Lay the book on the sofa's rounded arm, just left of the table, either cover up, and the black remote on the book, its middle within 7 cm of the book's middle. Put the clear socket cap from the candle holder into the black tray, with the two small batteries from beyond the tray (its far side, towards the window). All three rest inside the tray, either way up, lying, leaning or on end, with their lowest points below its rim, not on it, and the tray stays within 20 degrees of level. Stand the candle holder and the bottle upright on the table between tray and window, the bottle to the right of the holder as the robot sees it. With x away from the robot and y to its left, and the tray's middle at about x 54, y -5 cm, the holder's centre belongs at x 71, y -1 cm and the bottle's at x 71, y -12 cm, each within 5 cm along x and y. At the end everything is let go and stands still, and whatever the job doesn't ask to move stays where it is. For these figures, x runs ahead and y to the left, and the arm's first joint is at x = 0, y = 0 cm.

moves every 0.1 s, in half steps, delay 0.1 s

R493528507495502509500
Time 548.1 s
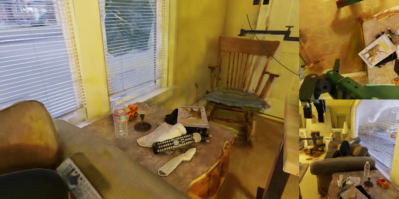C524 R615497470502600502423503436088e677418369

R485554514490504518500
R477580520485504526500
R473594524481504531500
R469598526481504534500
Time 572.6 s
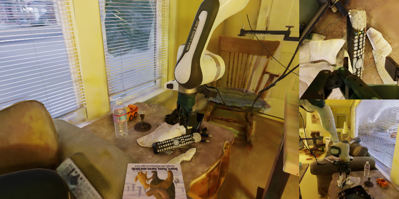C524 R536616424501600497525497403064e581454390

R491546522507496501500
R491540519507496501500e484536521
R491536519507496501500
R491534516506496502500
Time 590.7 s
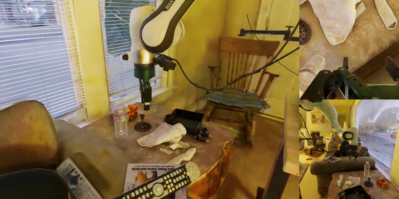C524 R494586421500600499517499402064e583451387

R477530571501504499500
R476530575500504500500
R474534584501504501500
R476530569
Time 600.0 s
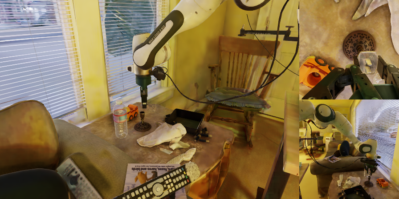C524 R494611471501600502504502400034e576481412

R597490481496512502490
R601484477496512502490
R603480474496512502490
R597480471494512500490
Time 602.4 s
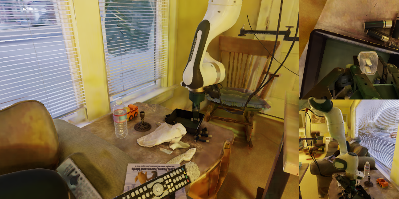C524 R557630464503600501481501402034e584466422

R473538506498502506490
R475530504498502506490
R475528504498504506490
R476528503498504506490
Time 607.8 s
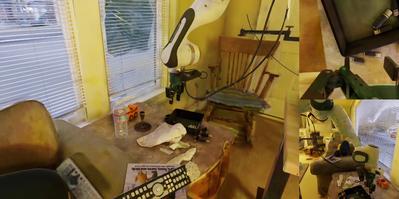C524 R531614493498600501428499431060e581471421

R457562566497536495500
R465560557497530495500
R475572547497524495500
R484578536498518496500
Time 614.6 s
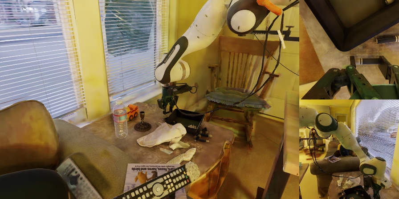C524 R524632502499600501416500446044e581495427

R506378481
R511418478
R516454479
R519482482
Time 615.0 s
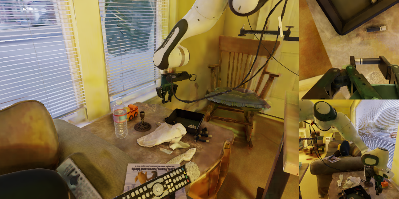C524 R523617502499600500415499447044e580484425

R518496486
R512500489
R507496493
R501494496
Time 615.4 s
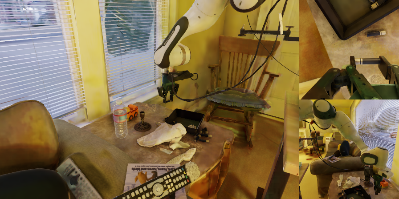C524 R525618500500600499415499447044e580482424

R500492500
R501494501
R502496504
R502500504
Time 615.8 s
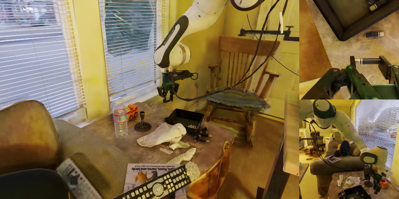C524 R525616500500600499416500446044e580481423

R500502503
hold
hold
hold
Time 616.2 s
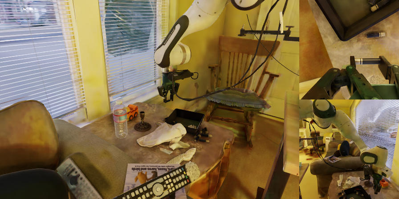C524 R525616500501600500416500446044e580481423

hold
R499502501
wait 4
R516504479500498500490
R534504458500496500490
R551502433499492501490
R560494417499488501490
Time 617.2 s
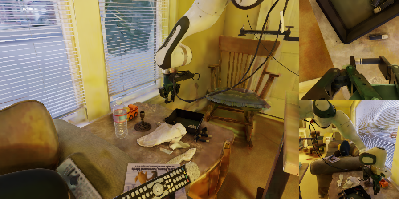C524 R529619496502600501417502444044e580478421

R549486426497490503490
R552482423496492504490
R555484423496492504490
R548486436496494504490
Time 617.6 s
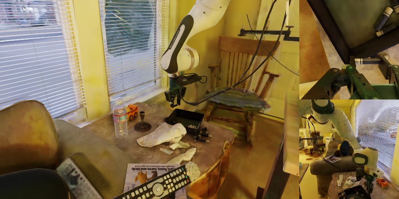C524 R537619486502600502420503440044e580472418

R543512442496494504490
R535536451496494504490
R526542462496496504490
R516554479496498504490
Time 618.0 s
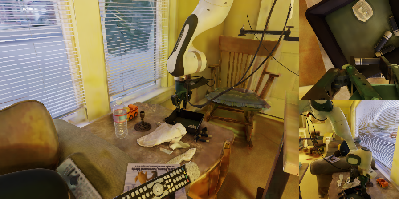C524 R542622479502600501422502438044e580469417

R507558495
R499558507
R494558513499502507490
R487552515499502507490
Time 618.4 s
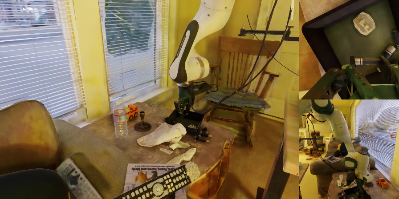C524 R545629476503600500422502437044e580472418

R484546515499502507490
R481538515499502507490
R481534515500502506490
R482532514500502506490
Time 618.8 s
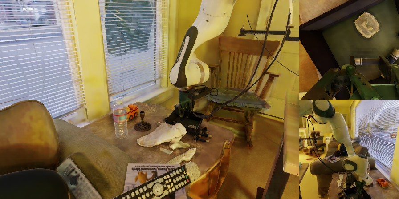C524 R545633477503600501422502437044e579476419

R482532514498502506490e503532521
R484532512498502506490e504532522
R485532514498502506490
R488526516
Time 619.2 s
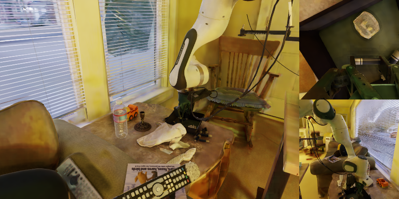C524 R545635476502600500422501437044e579478420

R488522516
R487518515
R487516515
R488514513500500503514
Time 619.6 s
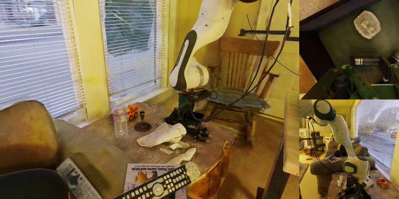C524 R545636477502600500422501438044e579479421

R488514513500500503511
R491514510500500503511
R493512507
R496508504
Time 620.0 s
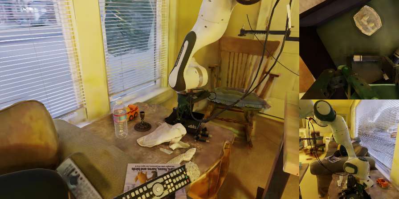C524 R544638478501600500422501438055e579481422

hold
hold
R500496497
R500496497
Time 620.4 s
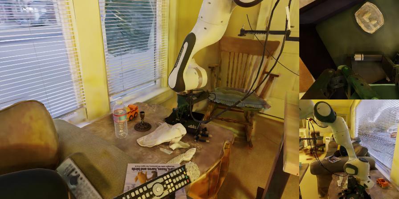C524 R543639479500600500422500437055e579482422

R500496497
R501496499
R501496499
R501496499
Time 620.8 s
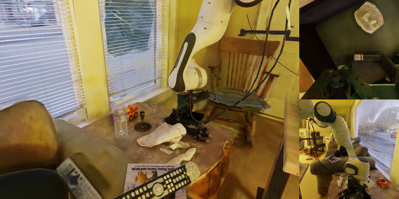C524 R543639479500600500422500438055e579482422

R501496499
R501496499
R501496499
R503496497
R503496497
R503496497
R503496497
R503496497
R503496497
R503496497
R503496497
hold
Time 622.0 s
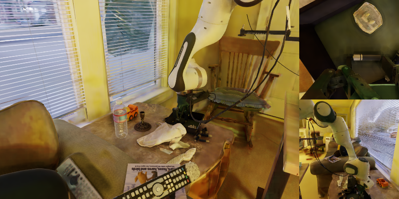C524 R543638478500600500422500438055e579481422

hold
hold
hold
hold
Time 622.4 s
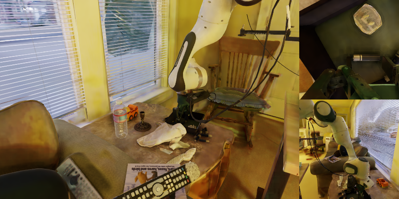C524 R543637478500600500422500438055e580478421

hold
R500474503
R500448503
R497406503
R496372502
R475382507496496499500
R457406513494494498500
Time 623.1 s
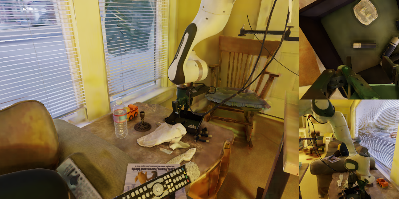C524 R541624481498600502422500437055e580472419

R458442514494494495500
R451478526495492493500
R438504536498492493500
R437516541498494493500
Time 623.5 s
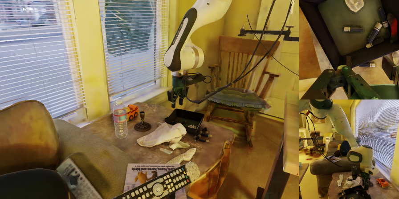C524 R533615482497600500425498434055e581467417

R431538548499494492500
R428554551499494492500
R439558548501496493500
R454572542501496493500
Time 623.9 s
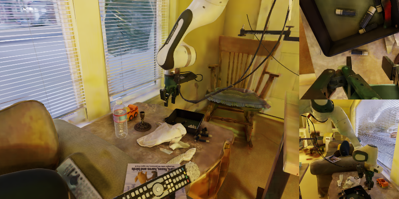C524 R523616486497600500428497431055e580474419

R471578536501498493500
R479578530499500492500
R484564524499500492500
R488556519500502494500
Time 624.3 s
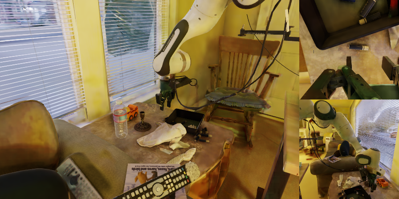C524 R519624489498600500429498429055e579483421

R494550516500502494500e507556528
R497544513500502494500
R498542511
R498540511
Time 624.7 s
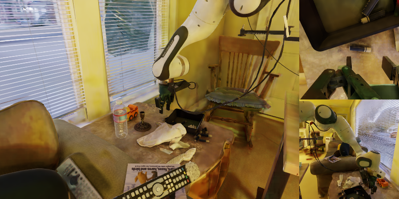C524 R519628489499600500430499429055e579487422

R499540510
R499540510
R499536510
R496530510
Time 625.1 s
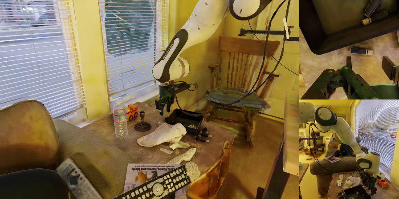C524 R519631489499600500430499429055e579489422

R495526512
R495522512
R497520513
R498520511
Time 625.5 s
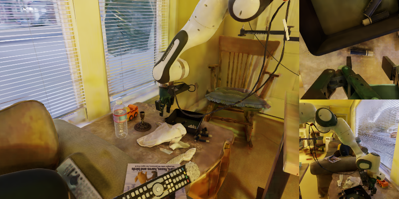C524 R519632489499600500430499429055e579491423

R498518511
R496514507
R495506503
R494500500
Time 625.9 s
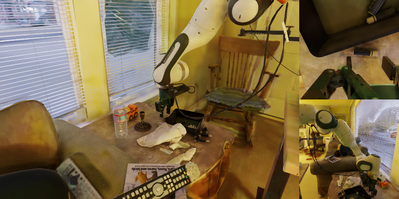C524 R519635491500600501429500430055e580493424

R497496497
R500494494
R504496496
R504496496
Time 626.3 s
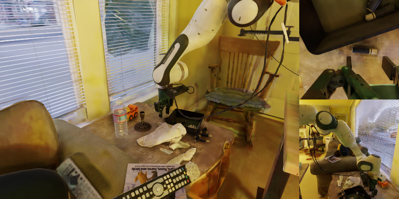C524 R518635491500600501429500430055e580494425

R504496498
R504496498
R504496498
R503496500
R503496500
R503506500499504499500
R504514501499508499500
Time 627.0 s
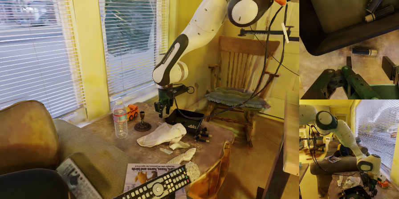C524 R519635491500600500429500430055e580494425

R503518503500510500500
R503522503500508500500
R504526501
R501526501
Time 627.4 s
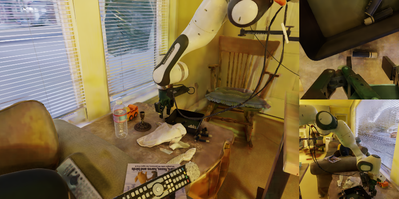C524 R520636490501600499426500433055e580495425

R501524499
R501522496
R500520497
R497516497
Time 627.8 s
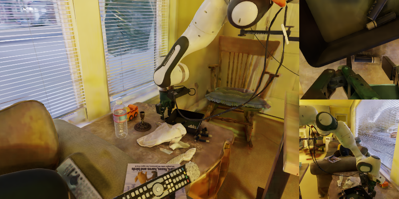C524 R521638489502600499426501433055e580495425

R496514499
R494512500
R494512500
R494512500
R494512500
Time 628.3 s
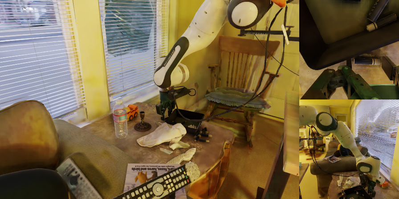C524 R522638489502600499426501433055e580496424

R493510502503502505500
R493506502
R495502503
hold
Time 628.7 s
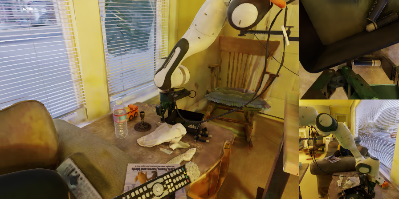C524 R521640489500600500425500434055e580497424

hold
hold
hold
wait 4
R501500499499498499460
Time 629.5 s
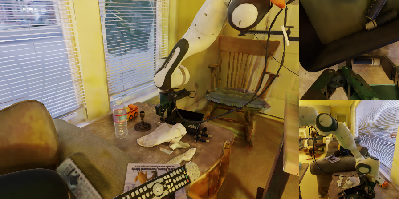C524 R520640489500600500425500434053e580497424

R501500499499498499460
R501500499499500499460
R503500500499500499460
R504500498499500499460
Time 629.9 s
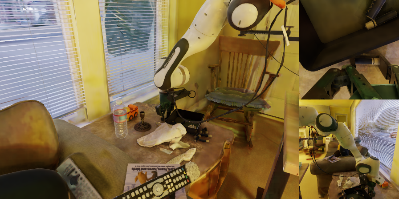C524 R520640489500600500425500433044e580497424

R504500498499500499460
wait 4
R503474500
R501448501
R500408500
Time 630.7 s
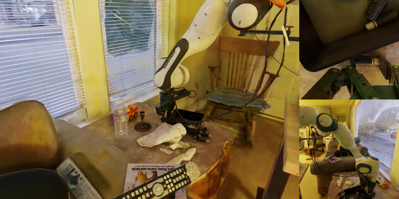C524 R520639490500600500425500433044e580495424

R500374497
R505366488
R510370482
R517410478
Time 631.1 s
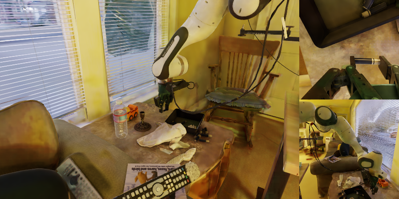C524 R518623492499600500425499433044e580486423

R523446477
R524476479
R523490483
R518494486
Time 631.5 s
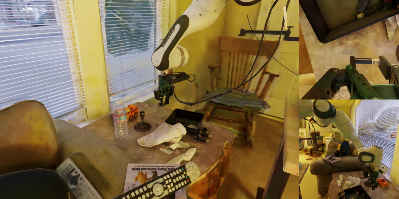C524 R519618491499600499425498434044e580479422

R512490489
R508488494
R504486498
R501490501
